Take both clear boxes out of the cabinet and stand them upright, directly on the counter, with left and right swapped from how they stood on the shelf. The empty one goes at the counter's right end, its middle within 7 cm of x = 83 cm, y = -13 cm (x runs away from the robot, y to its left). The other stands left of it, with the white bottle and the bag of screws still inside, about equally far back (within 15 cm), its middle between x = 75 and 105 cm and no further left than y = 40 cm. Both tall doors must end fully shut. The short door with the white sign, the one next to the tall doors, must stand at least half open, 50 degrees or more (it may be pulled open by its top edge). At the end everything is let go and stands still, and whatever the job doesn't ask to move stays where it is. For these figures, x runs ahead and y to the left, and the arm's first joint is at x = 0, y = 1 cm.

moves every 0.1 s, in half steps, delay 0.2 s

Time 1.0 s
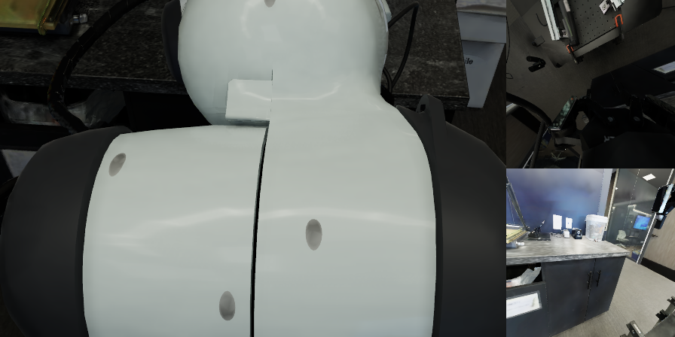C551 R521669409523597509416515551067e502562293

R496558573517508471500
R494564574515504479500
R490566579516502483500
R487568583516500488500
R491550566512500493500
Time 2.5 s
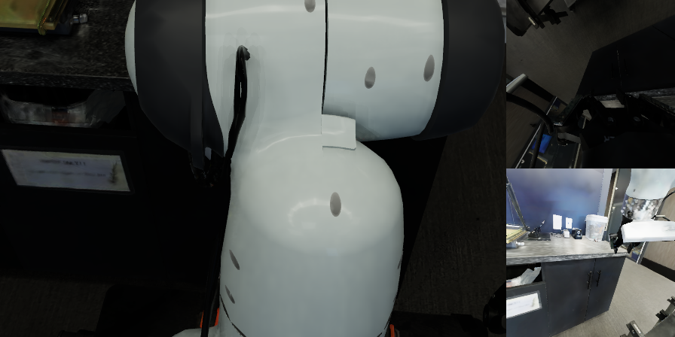C551 R513702437539586534415519550055e511569332

R480576566512484509500
R483562553509488506500
R480566555509488506500
R476568560509486506500
R471576567511484507500
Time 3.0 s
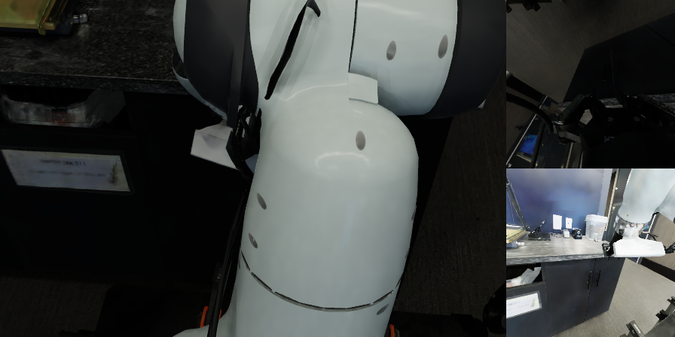C551 R510713444533586540411514544050e515575343

R480560555509488506500
R480568555510488508500
R478570560510484508500
R475572562511484510500
R479562553507486507500
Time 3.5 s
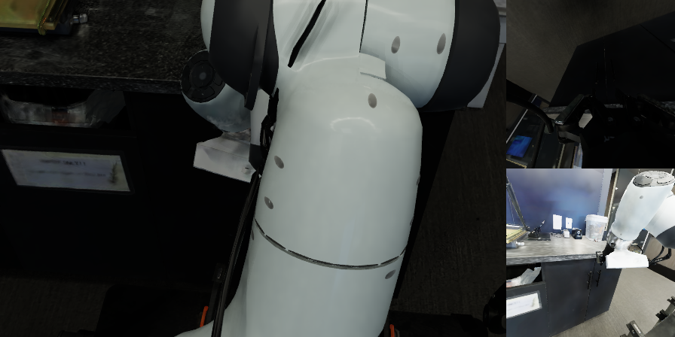C551 R506725452526584547407508536050e519585354

R481560549507488507494
R481552545507490507494
R481544542509490506500
R484538538506490506500
R485532533505492504500
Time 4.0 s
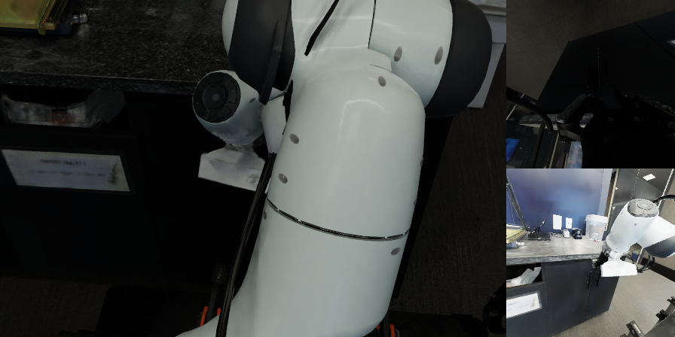C551 R504734458520583551405504531044e521593361

R486526530505494504500
R487522524505494504500
R486520523505494504500
R486518523505494504500
R486518523503494505500
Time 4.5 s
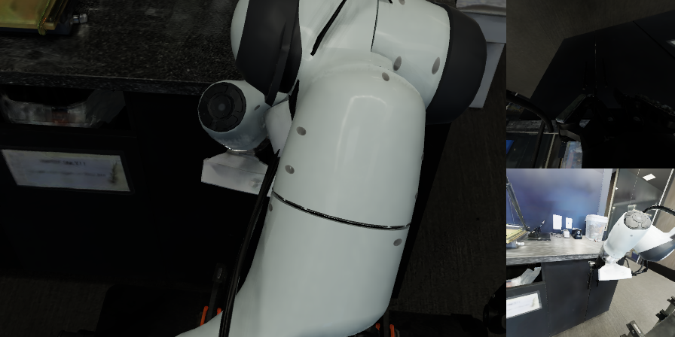C551 R503739461518583553404503527044e522598365

R485514518503494505500
R488510515503496505500
R490506511
R492502510
R492500510
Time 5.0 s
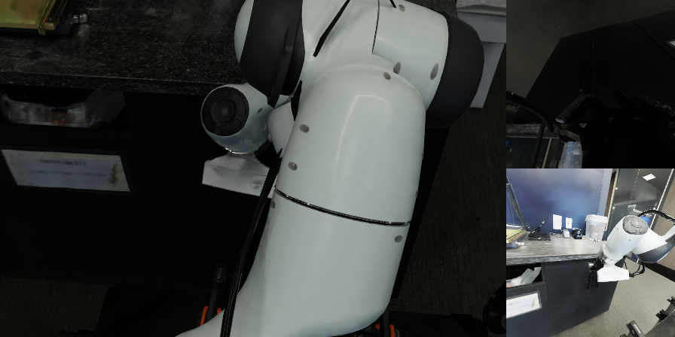C551 R502741463516583554403502526044e523600366

R494500509
R495500508
R496502505
hold
hold
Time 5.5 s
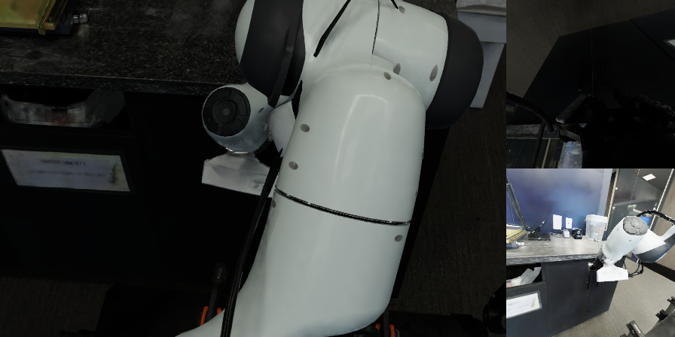C551 R501741464514582555403500525044e523601367

hold
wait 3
R503524512
R505550527
R507568538
R510584548
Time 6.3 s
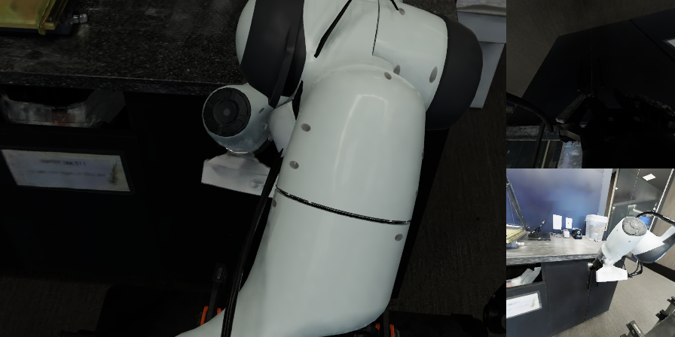C551 R501742465514582555403500525044e523604368

R514590553
R515580552
R515568547
R513550537499496494486
R511534529499496494486
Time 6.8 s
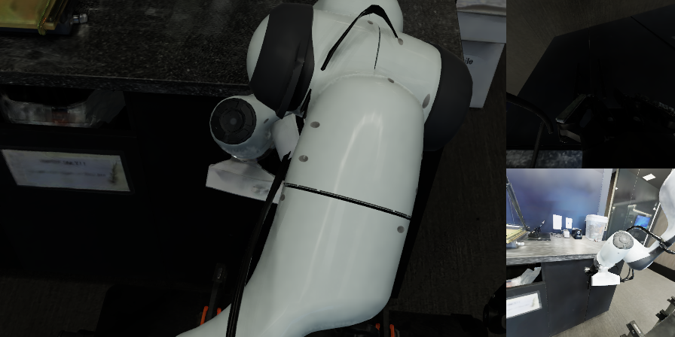C551 R502755472513582555404498527044e525616373

R507520519499496494460
R504512514499496494470
R502508508499496494471
R500506504499496494481
R501504486497502495488
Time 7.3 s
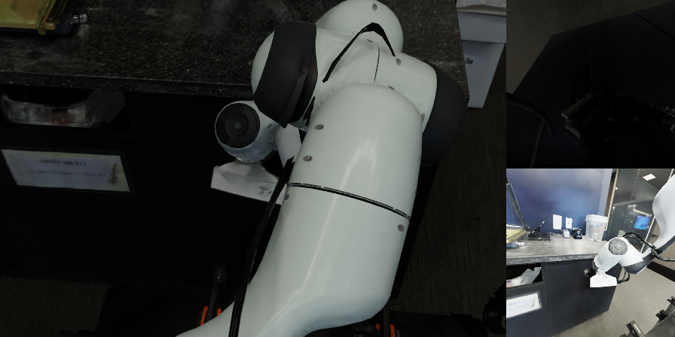C551 R503759475513582556404498526012e525621375

R496504467497508495488
R487504437495516496488
R478504410495524496490
R478504410495522496490
R468504398492524495490
R461504390491526496490
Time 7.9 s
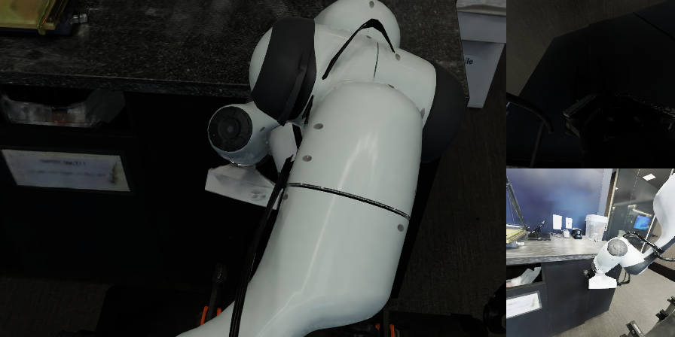C551 R502759471517582555406498533013e524619374

R458504390491524496490
R447504383489526497490
R439504378490526499490
R445504395490520499490
R446504404490516499490
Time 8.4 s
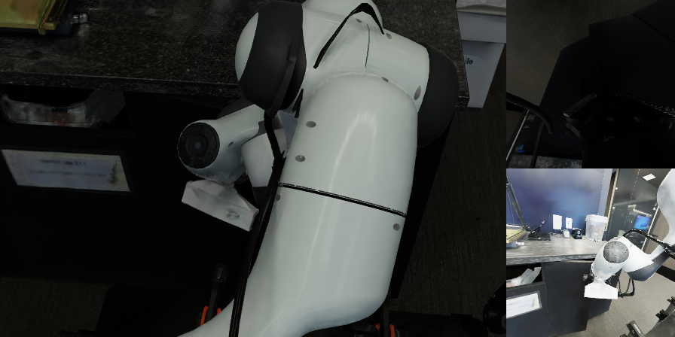C551 R496759457526583550413498549013e521612373

R448504415490516499490
R452504426490514499490
R456504433492512498490
R463504443492508498490
R468504452492504498490
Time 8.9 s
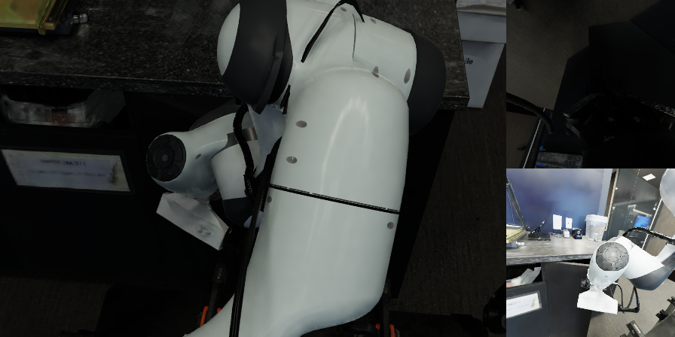C551 R491759448530584546418498557013e517609372

R473502460492502498524
R479500466493502497524
R480454460489500502522
R489408455485500502512
R518370445483494503496
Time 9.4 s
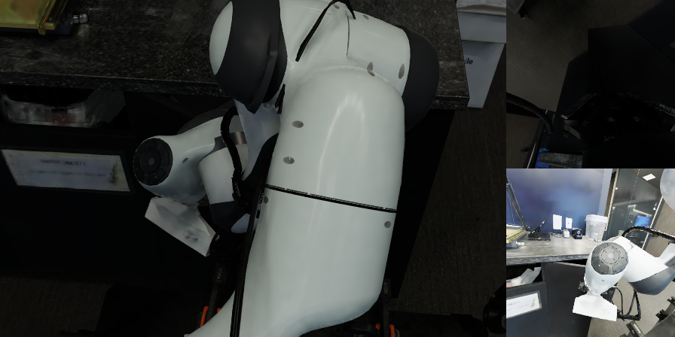C551 R485758445528586544419497558035e517604369

R546344434482488502493
R556376435486490499483
R578408429488490496487
R587440423487488494491
R594458419487486494500
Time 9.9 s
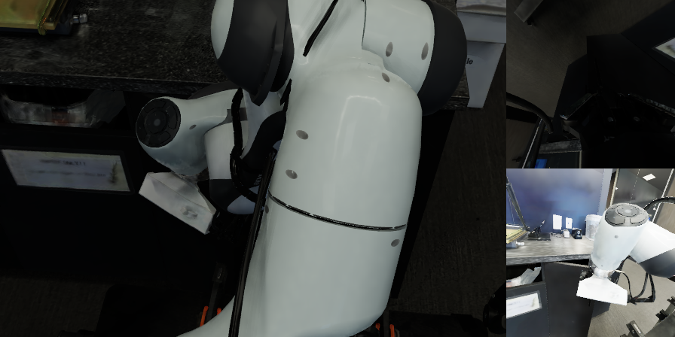C551 R490739441522589541416496554016e519593361

R577470434490490495500
R581472464494486494492
R585472493496482493492
R591472510498480492494
R591478533499480494500
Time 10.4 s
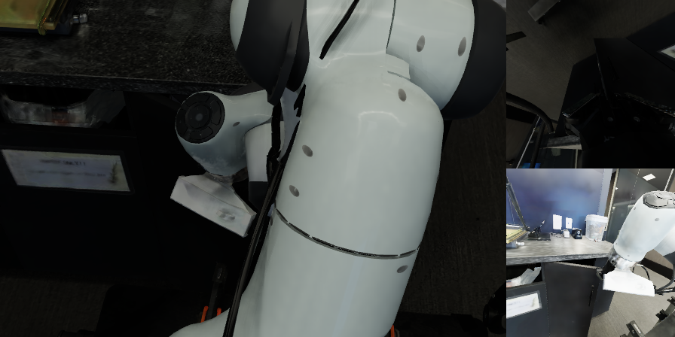C551 R502736436519590539412498548008e524587355

R584482552500480493500
R574486567503478493500
R551496553501482494500
R541504559500482496494
R539510568500482496494
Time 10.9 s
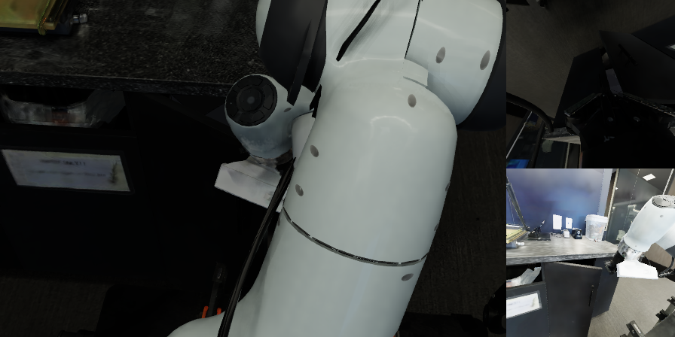C551 R516732445517589542408499540007e529588355

R543510582501480497500
R515510585501480497500
R483512583501482497500
R455514579501484497500
R428512570501484497499
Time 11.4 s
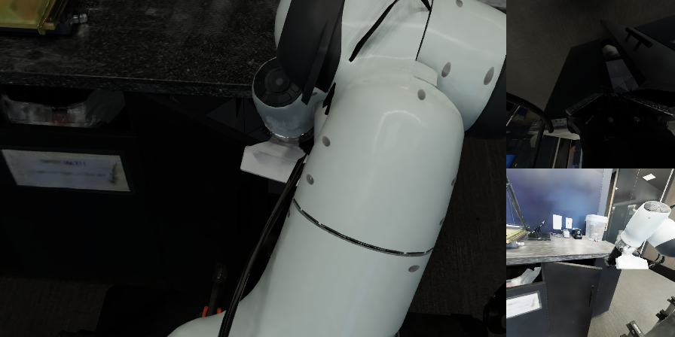C551 R520731457514588546405499530001e531593358

R415510564501486497499
R414510555500486496499
R416510531499488494499
R417510506499488494499
R436508492498492492499
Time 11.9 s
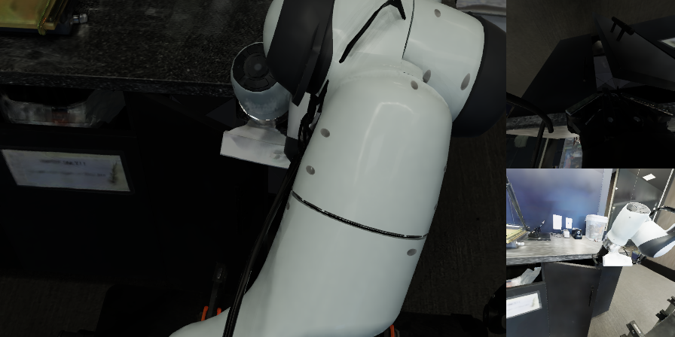C551 R504732468508587549402497521002e528598363

R446506470498494492499
R451504450499496491499
R468504452498498492499
R466500441499498491499
R500500500500500500499
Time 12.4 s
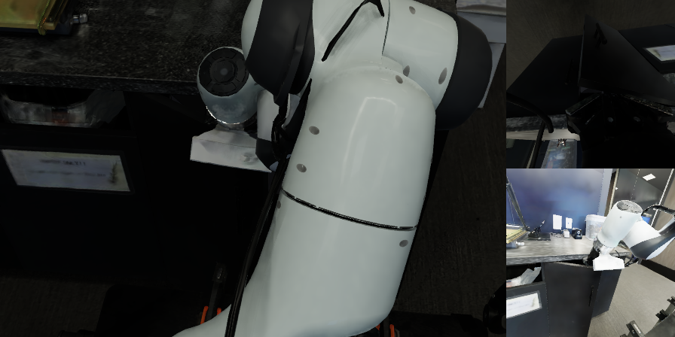C551 R491733466504587550401496515002e524599365

R500500500
R511500507
R509502504
R509504499
R508506498
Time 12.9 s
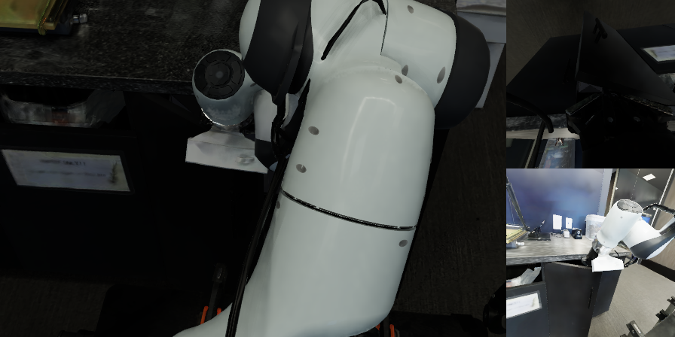C551 R490733467504586551401496514002e524599365

R508504498
R508504498
R506504499
R503504498
hold
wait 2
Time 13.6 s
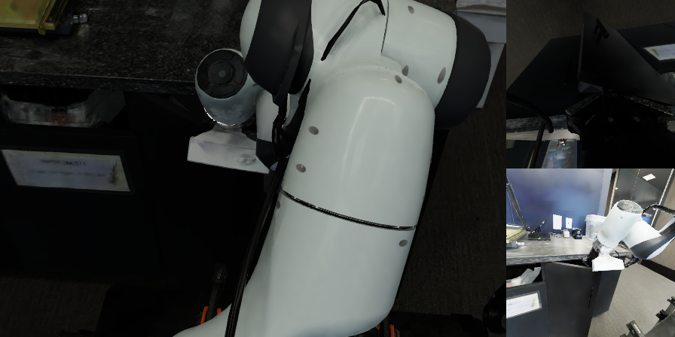C551 R491733466504586550401495516002e524599365

hold
hold
hold
hold
hold
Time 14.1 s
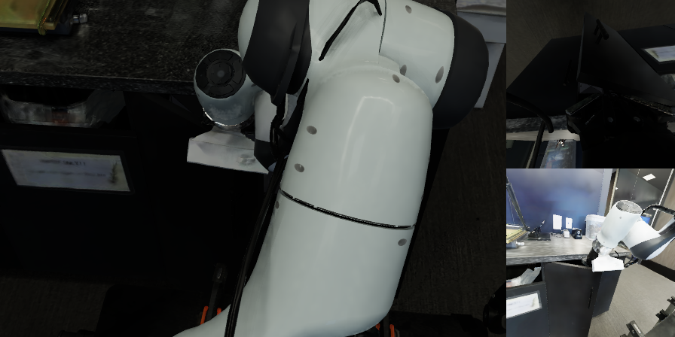C551 R490734466504587550401496515002e523599365

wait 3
R498496489
R495496480498500497499
R485496464498498497499
R476496446499498494499
R460494431498496492499
R445494419499496491499
R426494426499496491499
R412494437500494493499
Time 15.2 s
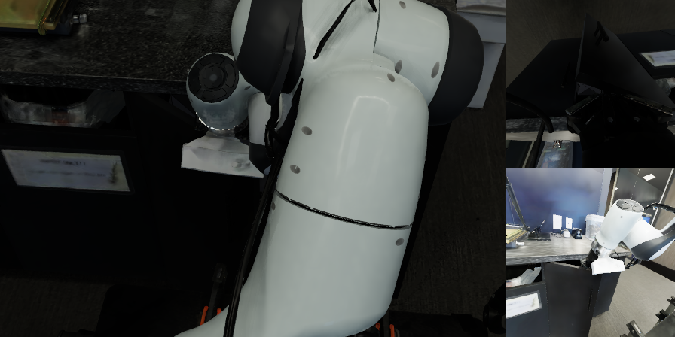C551 R486734461504587548401498512001e521598365

R422496454501494494499
R420496465502494496499
R421496474503494498499
R429496480503494498499
R421498483502494499499
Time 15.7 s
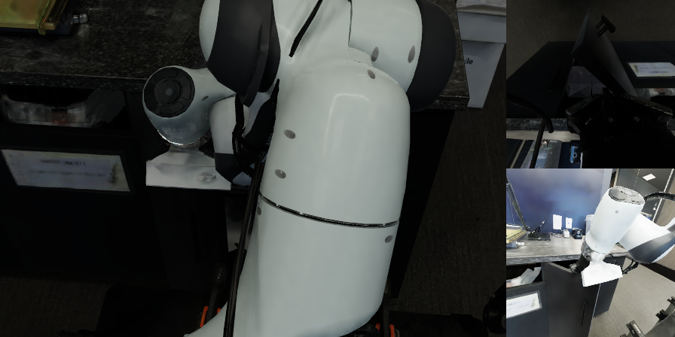C551 R470733455503588548400500505001e514595364

R412500486502492499499
R414502490500492500499
R406504496500490500499
R407506505500490500499
R415506510500490500499
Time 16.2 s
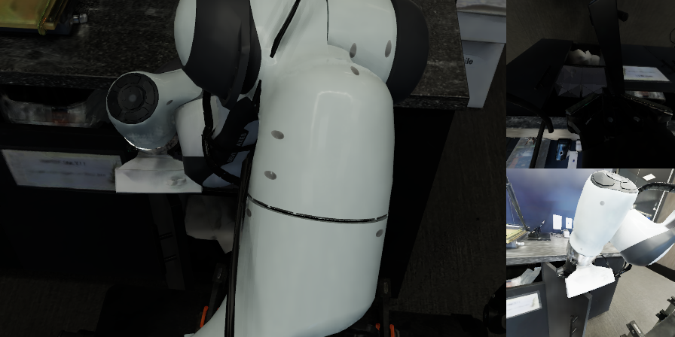C551 R454732452499587549400501497001e509596365

R436506511500492500499
R446506512500494500499
R456506513502494499499
R462506514
R465506512502496499499
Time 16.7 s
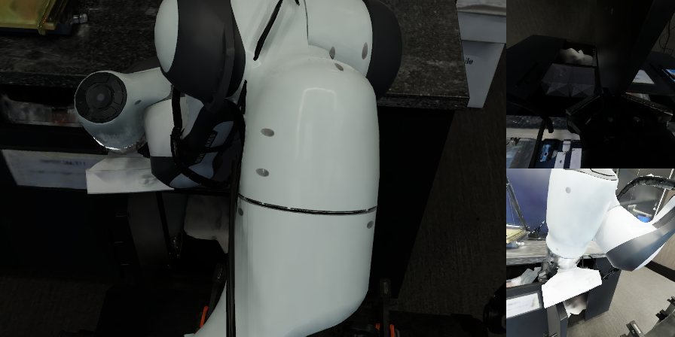C551 R444733453496587549400500492001e505598367

R467504511500496500499
R469504510
R469502510500496500499
R470502509
R470502509
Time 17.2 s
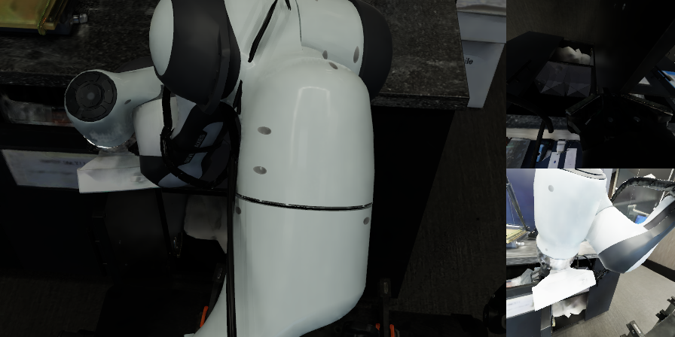C551 R440733454495587549401501489001e504600368

R476502507
R481502507
R487502506
R491502505
R494502506
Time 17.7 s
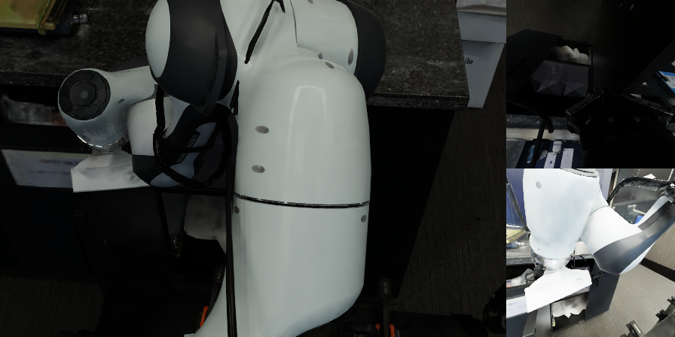C551 R437733454494587549401500488002e503601368

R496502505
R495502503
R497502502
hold
hold
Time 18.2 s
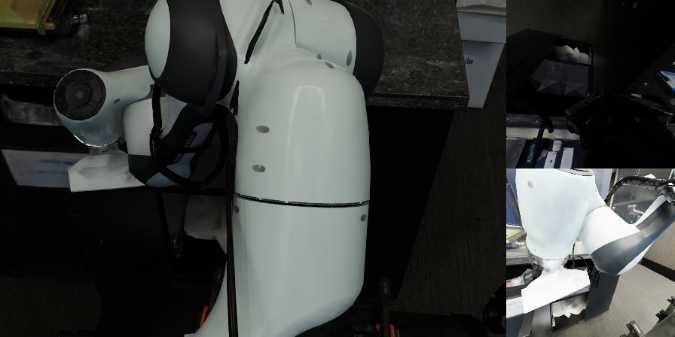C551 R436733455495587549401501488002e503601369

R504502500
R504502500
R504502500
R504502500
hold
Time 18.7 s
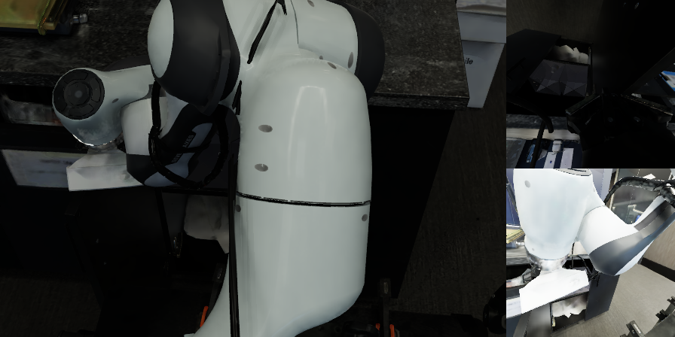C551 R435733455495587549401500489002e503602369

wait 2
R531500497
R562498497
R580496496
R589502507507504500499
R589506518516510499499
R572506522519514500499
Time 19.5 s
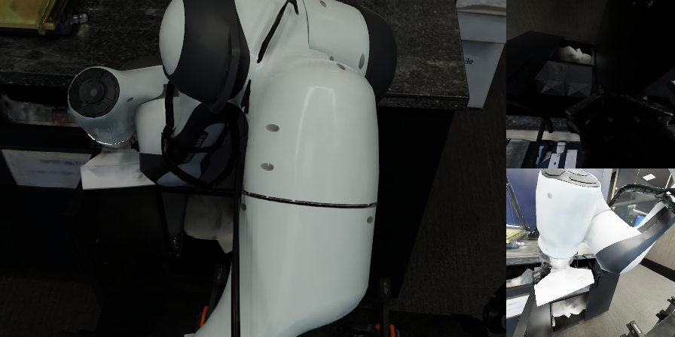C551 R447735457497587549400502491002e507602369

R561512531522520501499
R557520543524524501499
R546520544523524503499
R545528554523522503499
R548536562524520504499
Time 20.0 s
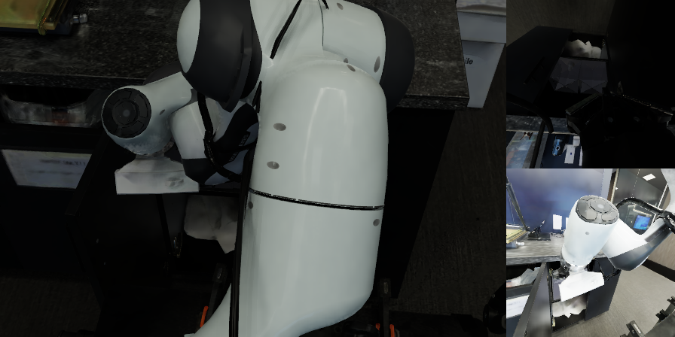C551 R460739463506581559400505503002e510605371

R547538565524518504499
R548544567524514504499
R547548570522510505499
R542548568521508504499
R543550570519506505499
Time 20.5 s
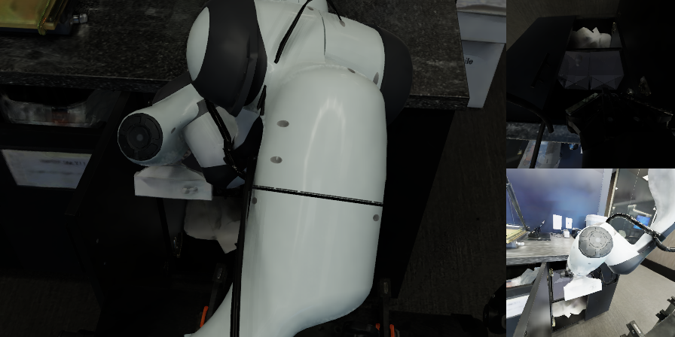C551 R470746472513574567401505513002e511612374

R540550569519506505499
R535546568520504506499
R524534554516502507499
R517530546513500506499
R512524542512500504499
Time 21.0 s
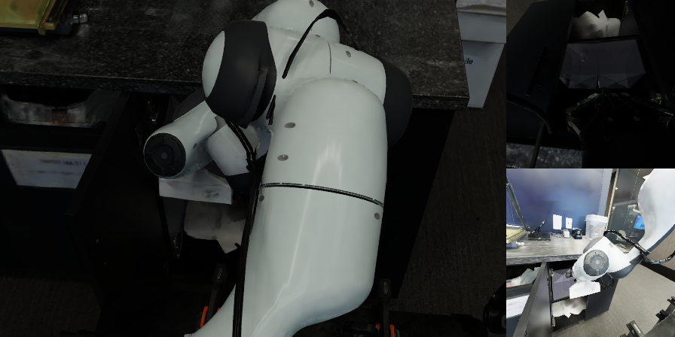C551 R479756482516567572402504517002e513624378

R511518540512500504499
R509516537512500504499
R507512531510500505499
R504510526510498505499
R503508524509498504499
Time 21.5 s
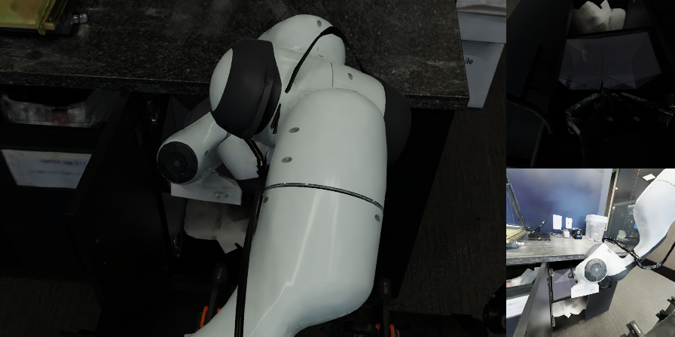C551 R483760488517564575402504519002e514631379

R502506522509498504499
R502506522508498505499
R501504521508498505499
R498502515508498505499
R495500510506498506499
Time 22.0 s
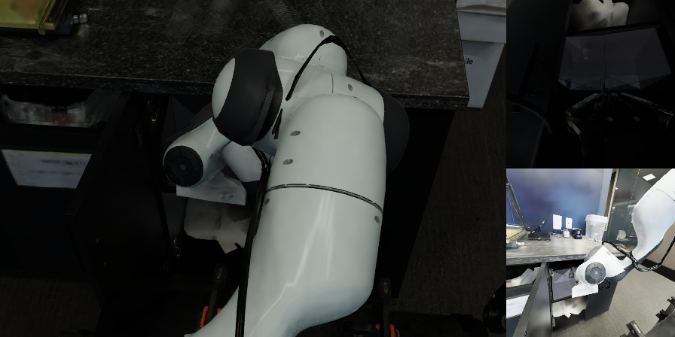C551 R485763490518562576402503520002e514635379

R494498509506498506499
R491494508505496504499
R491494508505496504499
R490492506505496504499
R491494505505498504499
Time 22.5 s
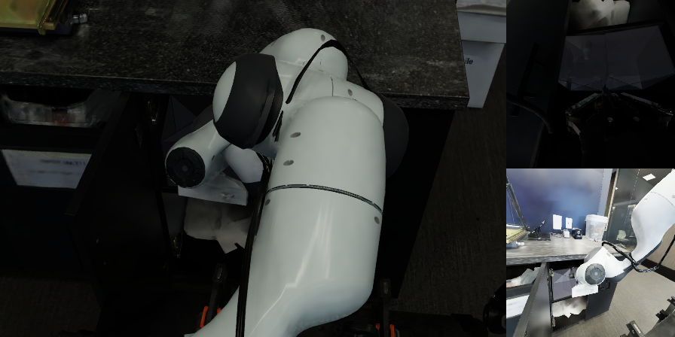C551 R485763491517562577402503520002e514636380

R492496502
R494498501
R493498500
R494498499
R497498499
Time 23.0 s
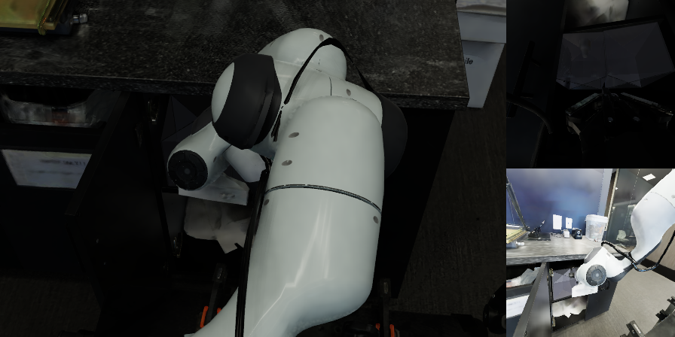C551 R484763492516560578402501519002e514636380

hold
hold
R502498499
hold
hold
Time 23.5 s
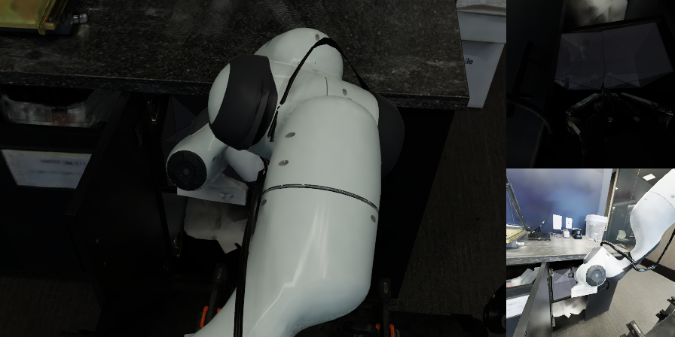C551 R484762492516560578402501519002e513638380

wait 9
R514512522504500500499
R525522548511500498499
R531528558513500499499
R530548564511502498499
R524564563507502500499
R515570554
R509570546e463614492
R506566536e459608490
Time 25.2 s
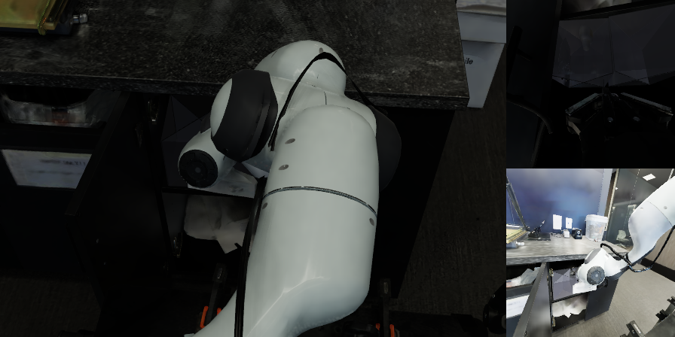C551 R489767501516556581402499520002e512646380

R504560533
R502544527
R507534519
R515528512
R521524508
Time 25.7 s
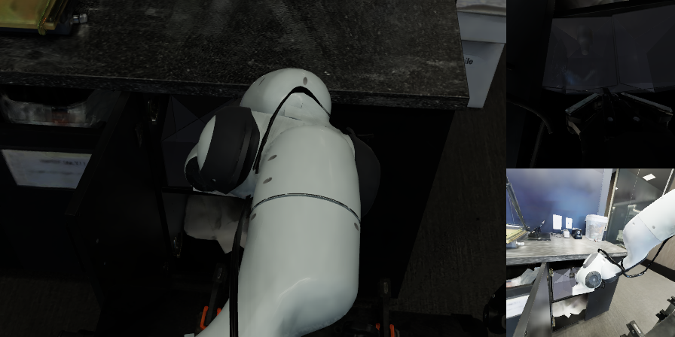C551 R489772505515555582402501518002e509656379

R531522504e488526496
R538522500e491520496
R544520499
R541516498
R544516494
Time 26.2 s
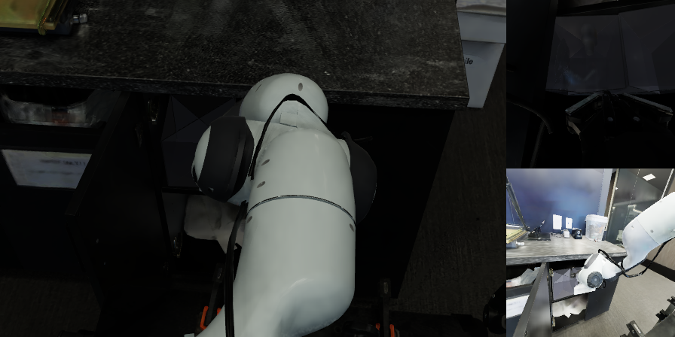C551 R493773506515555582402501518002e508658379

R546516491
R540518489
R533518489
R515504482
R496490474
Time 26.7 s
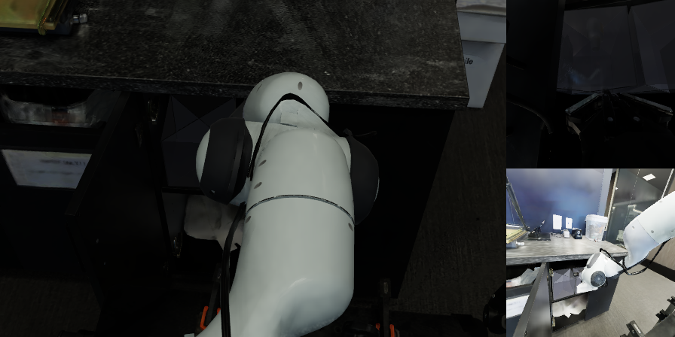C551 R498773506516554583402501519001e509656379

R471478457494496501514
R456466447494492501508
R447462444493492500505
R462470453496494500500
R466476455497496499511
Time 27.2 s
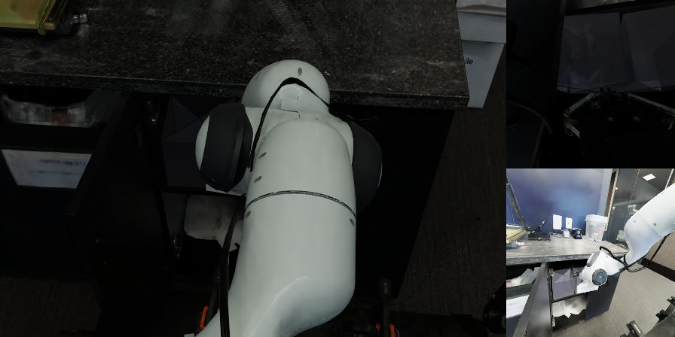C551 R492769501512557581401500515010e509649380

R474482457497496499510
R476486461497496499507e513456499
R475486466e516462499
R478488471499496498500
R484490474
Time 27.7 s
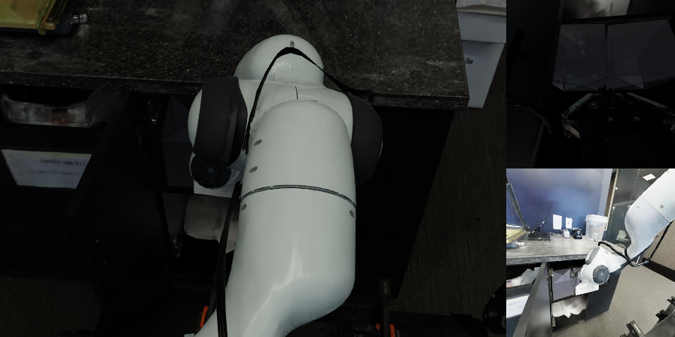C551 R487766496509560580401500512020e508641380

R489490478
R490490480499496498500
R490490483
R492490484
R494494487
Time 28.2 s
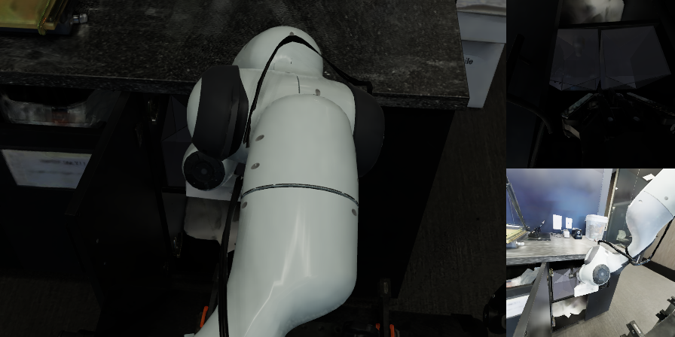C551 R483764493507561579400499510020e508637380

R498496489
R500498493
R501500494
R502500496
R502500496
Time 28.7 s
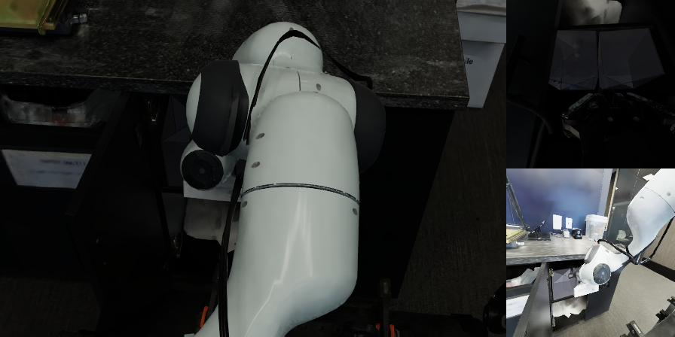C551 R482763492507561579400499509020e508636380

R502500496
R503500498
hold
hold
hold
